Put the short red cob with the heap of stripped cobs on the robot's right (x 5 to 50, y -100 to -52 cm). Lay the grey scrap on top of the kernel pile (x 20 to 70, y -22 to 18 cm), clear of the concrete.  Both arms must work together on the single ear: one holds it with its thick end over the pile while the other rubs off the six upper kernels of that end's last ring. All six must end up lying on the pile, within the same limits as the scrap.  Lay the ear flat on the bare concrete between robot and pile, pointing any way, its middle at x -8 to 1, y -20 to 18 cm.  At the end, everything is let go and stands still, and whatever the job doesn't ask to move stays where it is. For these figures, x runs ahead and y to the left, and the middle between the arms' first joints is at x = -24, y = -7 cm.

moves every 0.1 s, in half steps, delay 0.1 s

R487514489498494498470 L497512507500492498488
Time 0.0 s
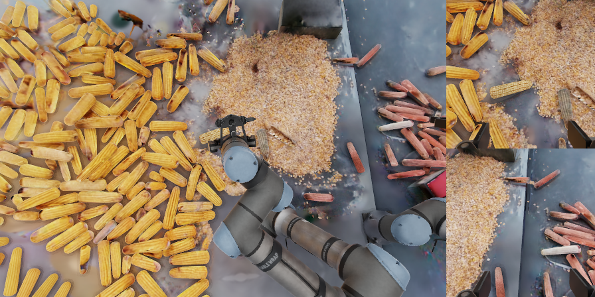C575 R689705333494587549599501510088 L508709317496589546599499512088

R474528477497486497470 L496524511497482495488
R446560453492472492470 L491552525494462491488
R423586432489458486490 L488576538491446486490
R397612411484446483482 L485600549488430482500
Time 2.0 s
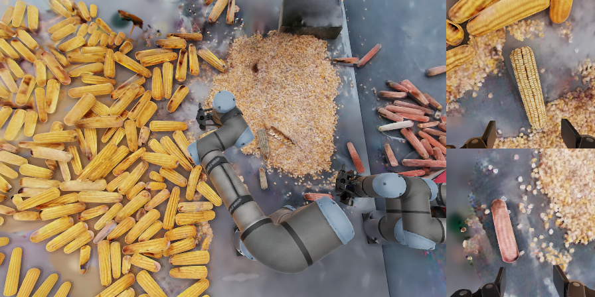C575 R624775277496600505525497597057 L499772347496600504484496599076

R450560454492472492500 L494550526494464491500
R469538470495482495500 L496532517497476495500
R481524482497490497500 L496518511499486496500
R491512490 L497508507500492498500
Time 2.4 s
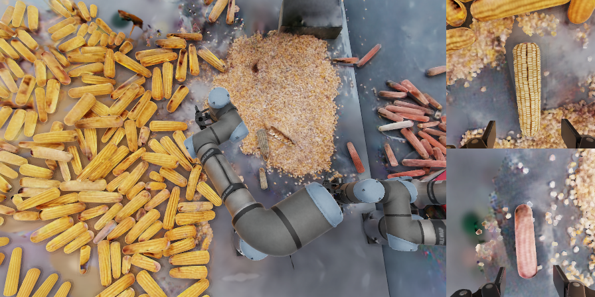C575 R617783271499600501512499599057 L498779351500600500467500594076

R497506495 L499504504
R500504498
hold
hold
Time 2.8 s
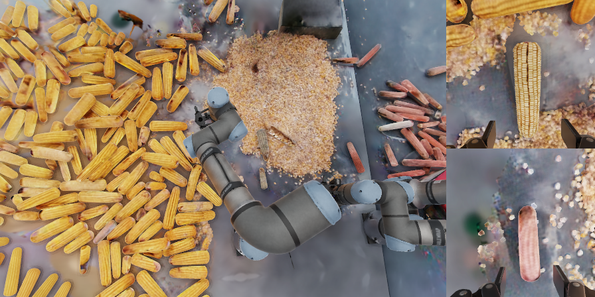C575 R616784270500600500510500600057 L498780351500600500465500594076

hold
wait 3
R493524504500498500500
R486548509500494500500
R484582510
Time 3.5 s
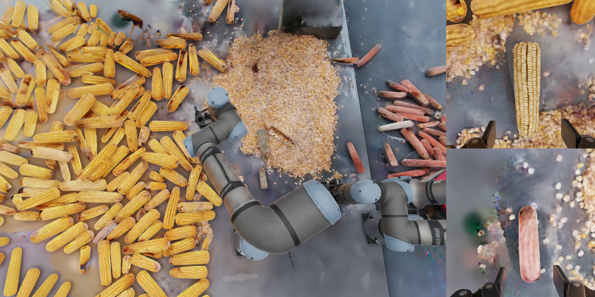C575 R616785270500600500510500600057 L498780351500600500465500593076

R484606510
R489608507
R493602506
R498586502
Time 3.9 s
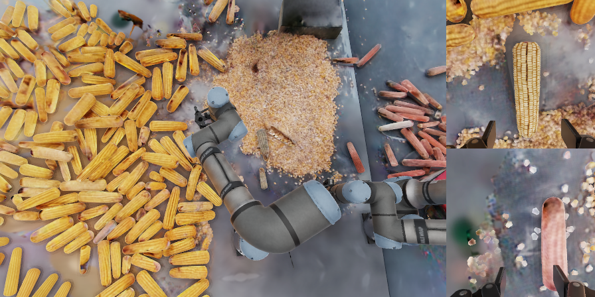C575 R614797271500600500507500600057 L498780351500600500465500594076

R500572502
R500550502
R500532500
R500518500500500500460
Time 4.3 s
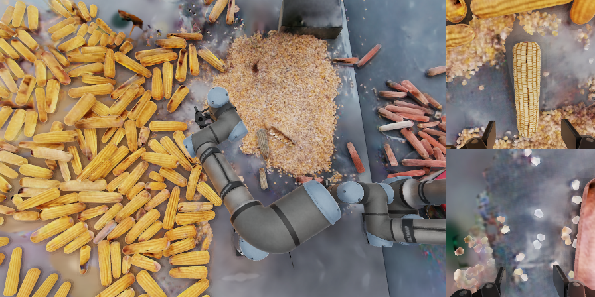C575 R614806272500600500507500600057 L498780351500600500465500594076

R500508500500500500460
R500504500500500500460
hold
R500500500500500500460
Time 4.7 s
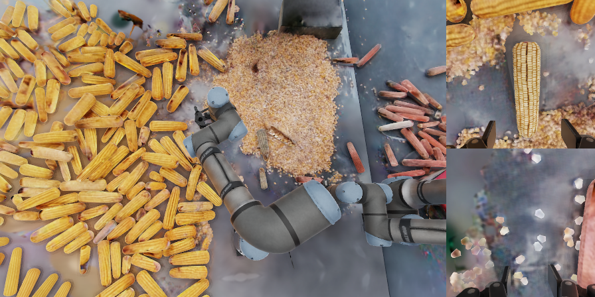C575 R614807272500600500507500600038 L498780351500600500465500594076

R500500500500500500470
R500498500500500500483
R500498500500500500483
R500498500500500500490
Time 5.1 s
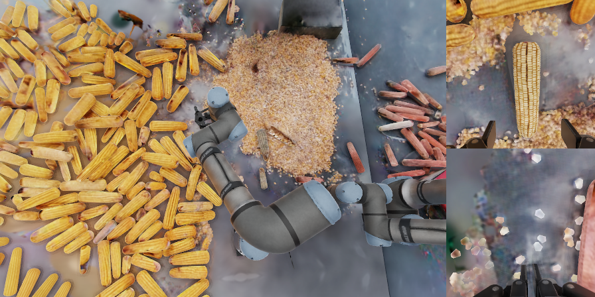C575 R614807272500600500507500600006 L498780351500600500465500594076

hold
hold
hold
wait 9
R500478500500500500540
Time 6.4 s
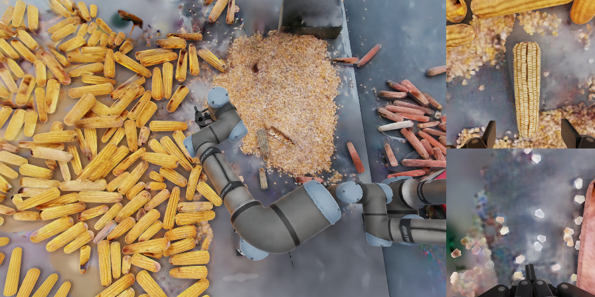C575 R614807272500600500507500600000 L498780351500600500465500594076

R500456500500500500540
R498412509500502500540
R494376518500502500540
R481368552500504500540
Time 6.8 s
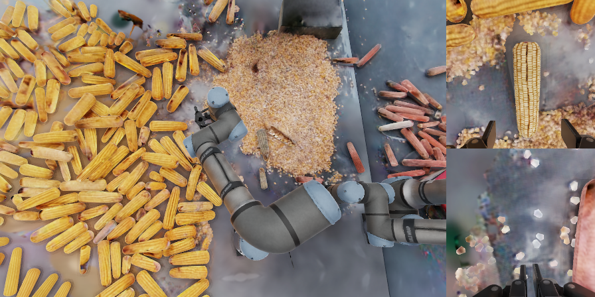C575 R614802272500600500507500600019 L498780351500600500465500594076

R472372582500506500531
R464402603500506500517
R461432614500506500517
R466462600500504500510
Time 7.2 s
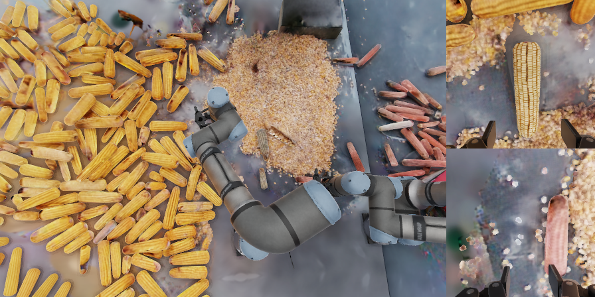C575 R610787280500600500509500600051 L498780351500600500465500594076

R472480582
R482492555
R490496535
R494498520
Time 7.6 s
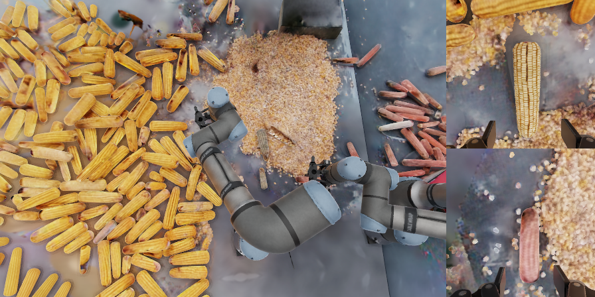C575 R607784290500600500511500599058 L498780351500600500465500594076

R496500511
R499500504
hold
hold
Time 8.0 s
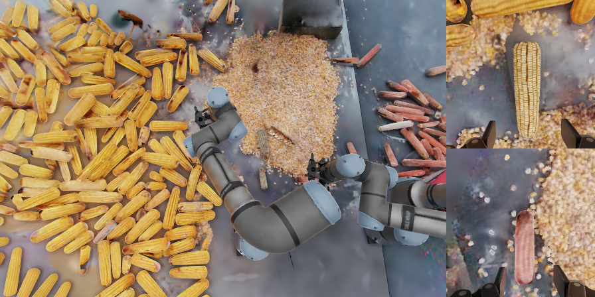C575 R606784292500600500511500599058 L498780351500600500465500594076

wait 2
R498518498500502500500
R497536497500506500500
R497568495500506500500
R497594495500508500500
R499600494
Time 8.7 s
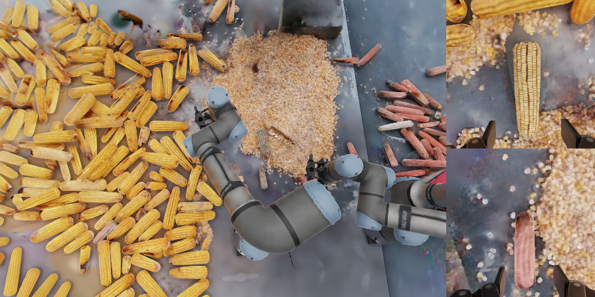C575 R606787292500600500512500599058 L498780351500600500465500594076

R499598496
R501588496
R502578498
R503564497
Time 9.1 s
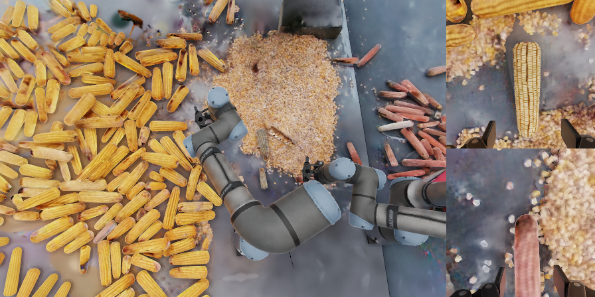C575 R605799292500600500514500599058 L498780351500600500465500594076

R503554497
R503538497
R502524500
R502514500500500498460
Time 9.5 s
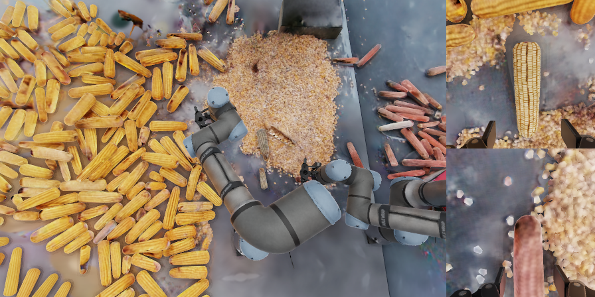C575 R605806291500600500515500599058 L498780351500600500465500594076

R502508500500500498460
R502504500500500498460
hold
R502502500500500500460
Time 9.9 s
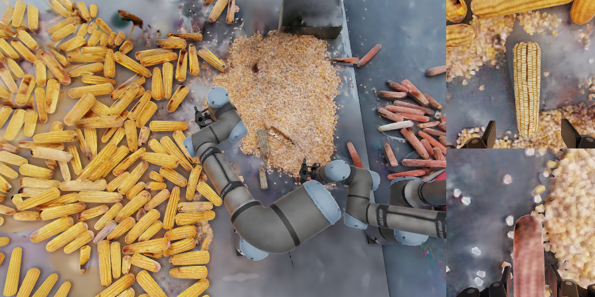C575 R605807291500600500515500599040 L498780351500600500465500594076

R502500500500500500465
R500500500500500500465
R500500500500500500465
hold
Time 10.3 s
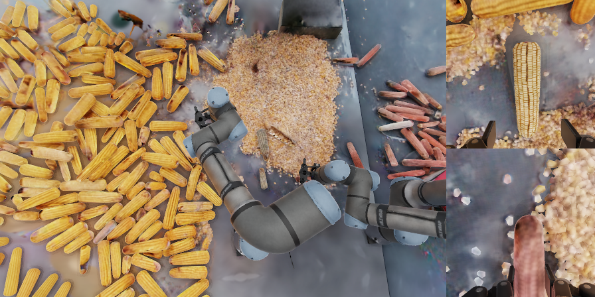C575 R605807291500600500515500599035 L498780351500600500465500594076

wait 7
R500480500
R500460500
R509422504
R517392511
R553384533
R586386554
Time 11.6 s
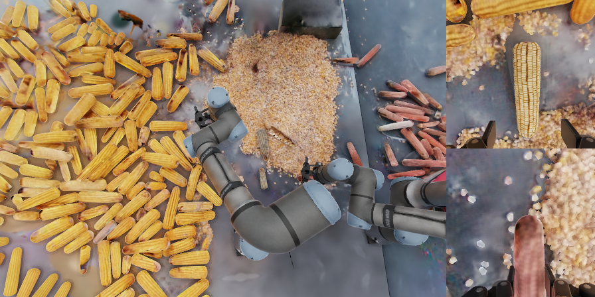C575 R607800292501600500515500599035 L498780351500600500465500594076

R625414580
R656440598
R675466610
R687482615
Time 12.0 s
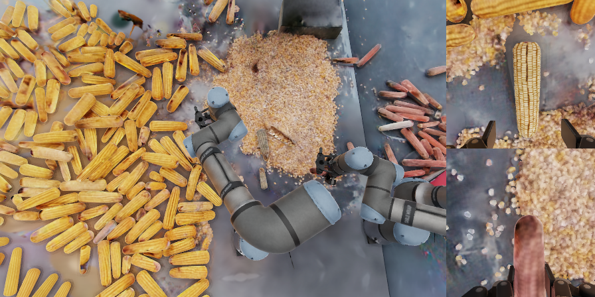C575 R620788301500600500515500599035 L498780351500600500465500594076

R695492617
R697496617
R700498618
R700498618
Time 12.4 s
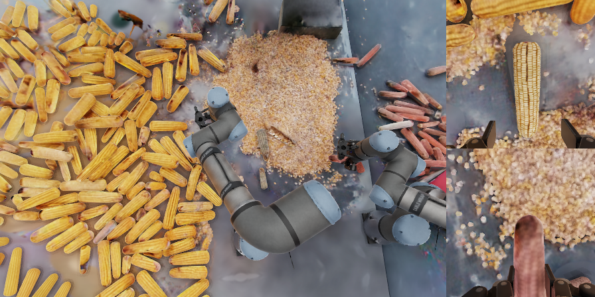C575 R642787315500600500515500599035 L498780351500600500465500594076

R698498621
R698498621
R698498621
R701498622
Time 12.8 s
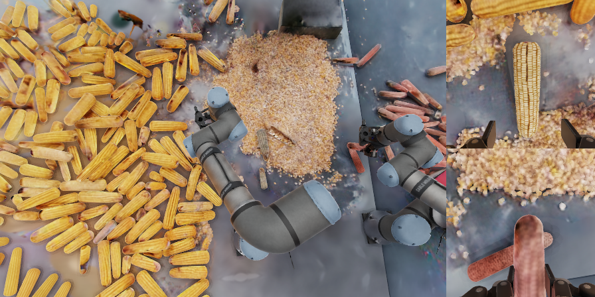C575 R669787331500600500515500599035 L498780351500600500465500594076

R701500622
R701500622
R701500622
R701500622
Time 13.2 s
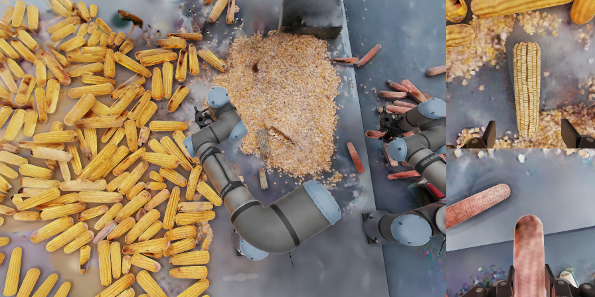C575 R690787344500600500515500599035 L498780351500600500465500594076

R701500622
R701500622
R702502622
R702502622
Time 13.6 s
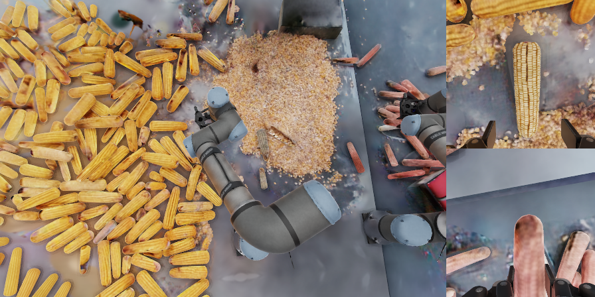C575 R713787359500600500515500599035 L498780351500600500465500594076

R691522616
R681540608
R643572586
R609598565
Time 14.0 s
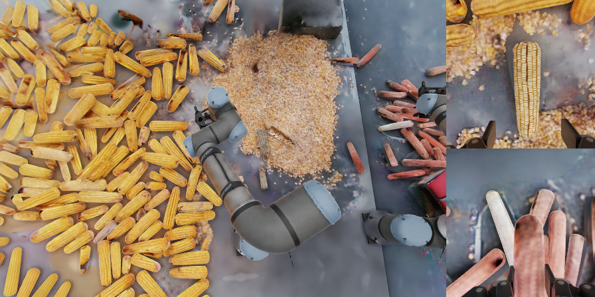C575 R736789373500600500515500599035 L498780351500600500465500594076

R571606543
R543604525
R522586514
R512568508
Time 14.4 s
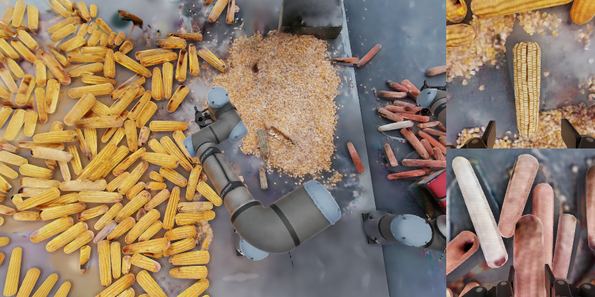C575 R747801379500600500515500599035 L498780351500600500465500594076

R504548501
R502530500
R502516500
R500508500
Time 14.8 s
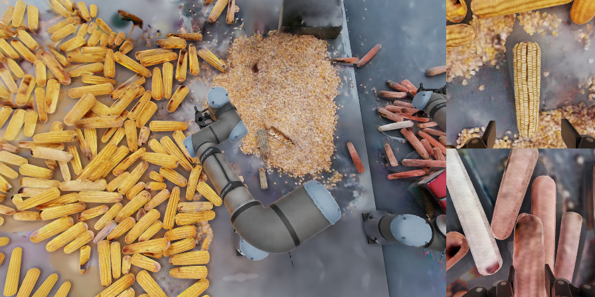C575 R748807380500600500515500599035 L498780351500600500465500594076

R500504500
hold
hold
hold
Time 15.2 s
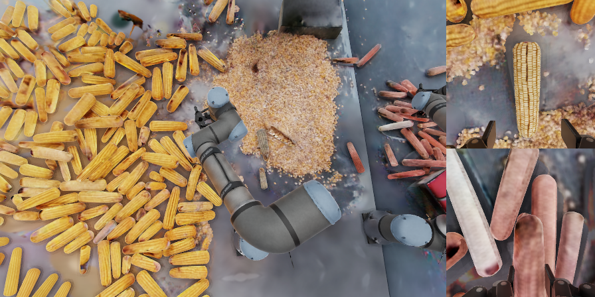C575 R748808380500600500515500599035 L498780351500600500465500594076

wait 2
R500500500500500500515
R500500500500500500515
R500500500500500500515
R500500500500500500515
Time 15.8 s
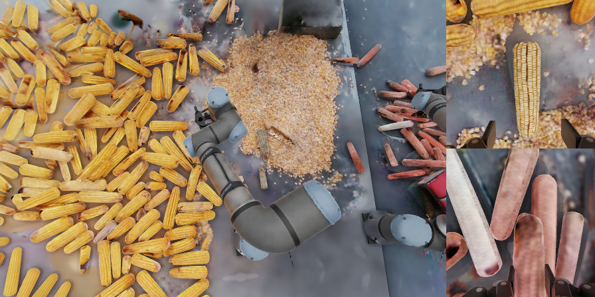C575 R748808380500600500515500599035 L498780351500600500465500594076

R500500500500500500515
hold
hold
hold
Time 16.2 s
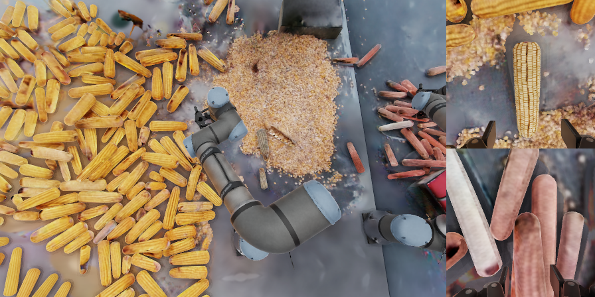C575 R748808380500600500515500599050 L498780351500600500465500594076

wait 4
R500478500
R500458500
R493414497501490504500
R487374499501480506500
R453364484500468510500
R421362471499456513500
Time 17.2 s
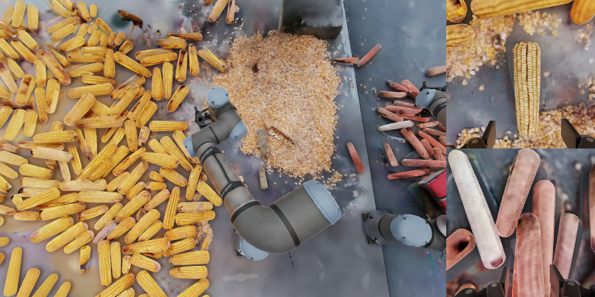C575 R747800379499600500511500599050 L498780351500600500465500594076

R374392453497450515500
R336422439495446515500
R311452427494446518500
R295472420493446516500
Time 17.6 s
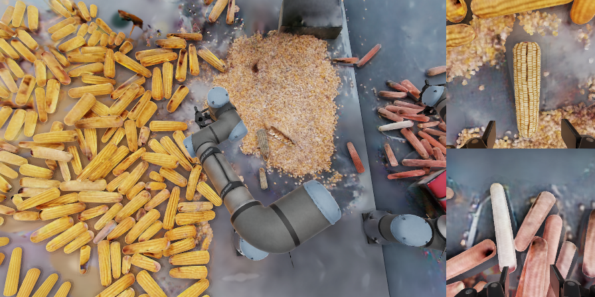C575 R734786375494600498492502600050 L498780351500600500465500594076

R288482415493448516500
R283488414493448516500
R283492412493448516500
R283492412493446516500
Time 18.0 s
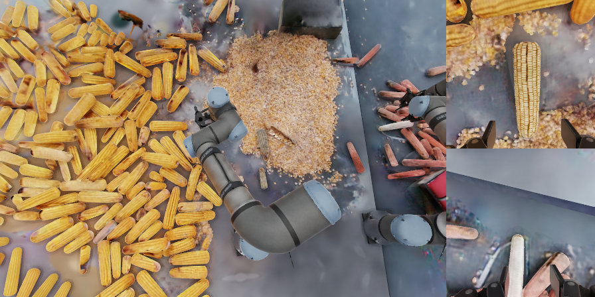C575 R708784365488599493470503595050 L498780351500600500465500594076

R283494412493446516500
R282494411493446516500
R282494411493446516500
R282494411493448516500
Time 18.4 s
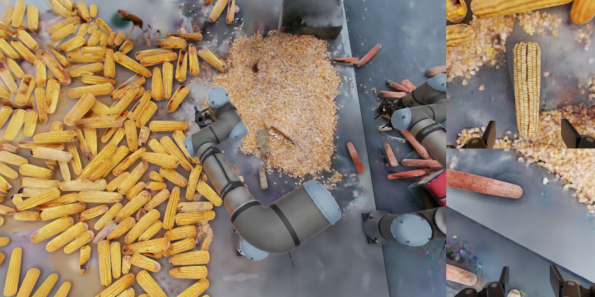C575 R682783355484598487449503586050 L498780351500600500465500594076

R282496411493448516500
R282498411493448516500
R282500411491448512500
R283502412488446511500
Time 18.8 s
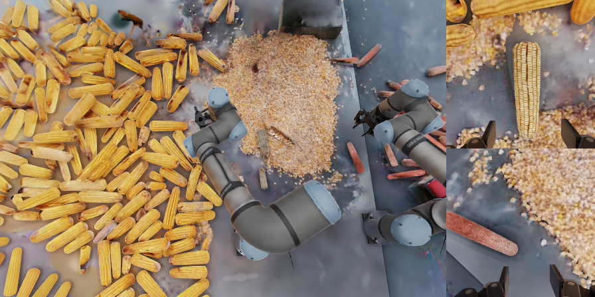C575 R656783345481596480431502573050 L498780351500600500465500594076

R285504412486446509500
R285508412485446507500
R283508412485446506500
R283508412485448506500
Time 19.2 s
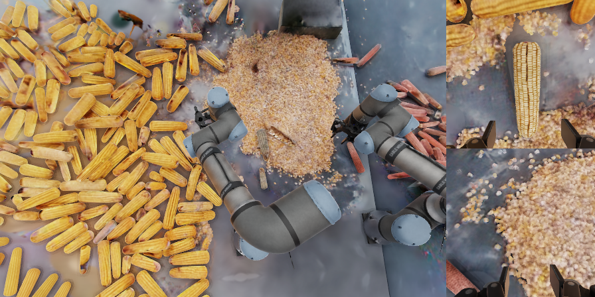C575 R630784334483594471417502556050 L498780351500600500465500594076

R282510411483448506500
R282510411483448506500
R282510411483448506500
R285510412483446506500
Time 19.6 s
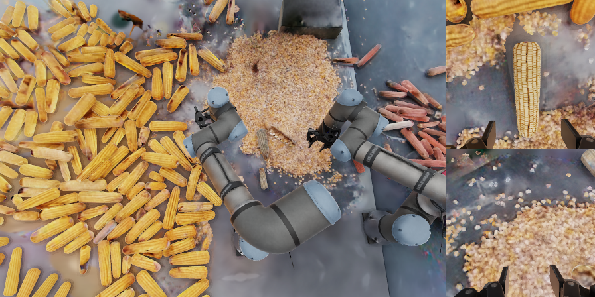C575 R604785324488591461407503536050 L498780351500600500465500594076

R285510412485446506500
R285512412485446506500
R298510417485450506500
R312510422487454505500
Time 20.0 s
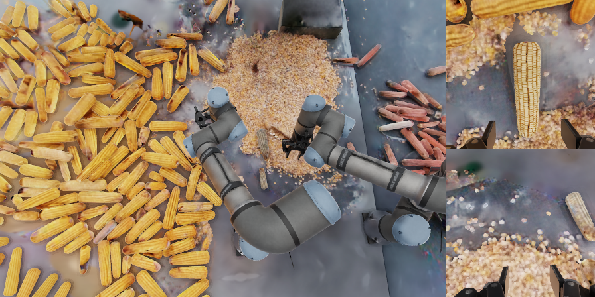C575 R578786314496588453401502514050 L498780351500600500465500594076

R341508434489462505500
R366508445491468504500
R402506459492476502500
R430504471494482501500
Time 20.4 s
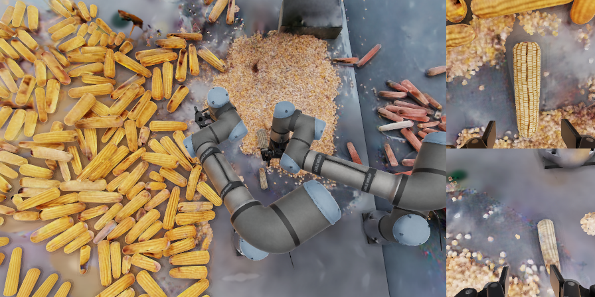C575 R558787306502586449400501497050 L498780351500600500465500594076

R457502481496490501500
R473500490498494500500
R486500493
R491500496
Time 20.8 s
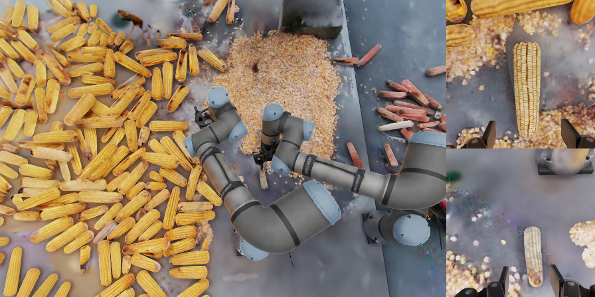C575 R551788303505585448400500491050 L498780351500600500465500594076

R495500497
hold
hold
hold
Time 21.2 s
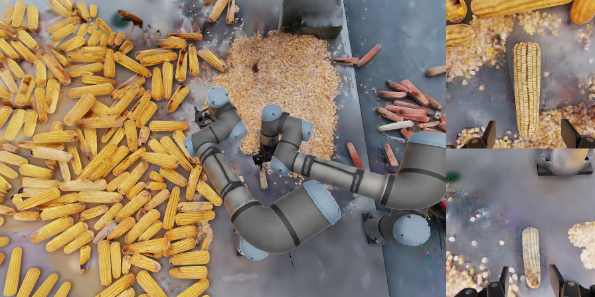C575 R551788303505585447400500491050 L498780351500600500465500594076

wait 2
R497512497 L485512495
R496524491 L469524491
R493548479 L436550480
R490568467 L409572472
R493576461 L400594468
R496578458 L400608468
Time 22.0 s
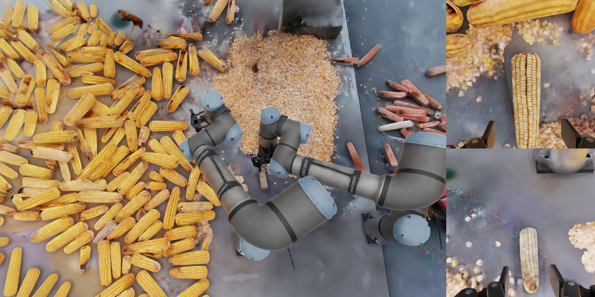C575 R550792301505585447400500491050 L491785350500600500465500594076

R499570459 L424610474
R502562465 L448606481
R503556469 L471594488
R503550470 L486584493
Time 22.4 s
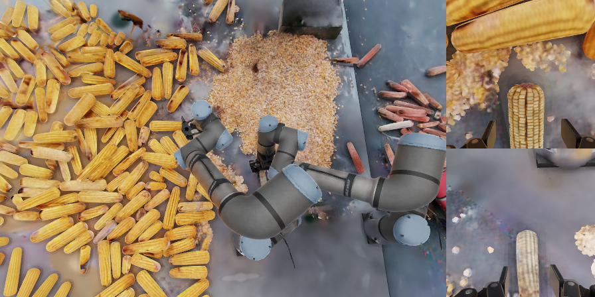C575 R549801296505585447400500491050 L482798346500600500465500594076

R504542474 L493570495
R503536479 L498560498
R503526485 L498542498
R504516489 L500526498
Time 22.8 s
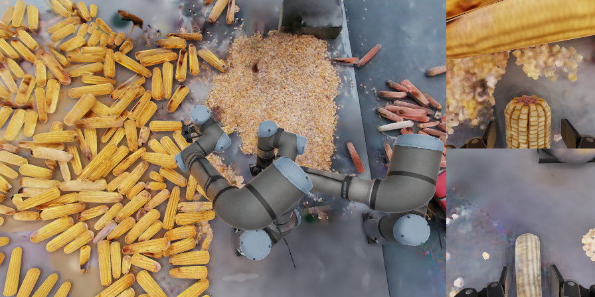C575 R549806293505585447400500491050 L480806346500600500465500594076

R503510493500500500460 L500514498500498500460
R503506497500500500460 L500508498500498500460
R502504500500500500460 L500504500500498500460
hold
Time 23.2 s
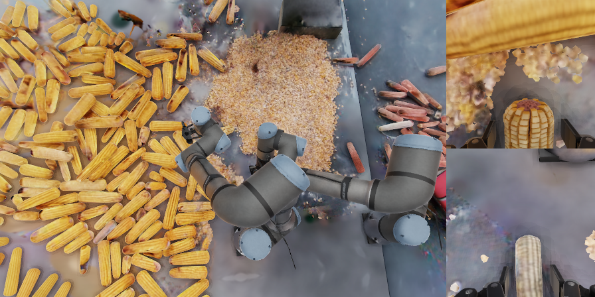C575 R549807292505585447400500491044 L480809346500600500464500593067

R502502500500500500461 L500502500500500500460
R500500500500500500471 L500502500500500500460
R500500500500500500471 L500502500500500500460
R500500500500500500471 L500500500500500500460
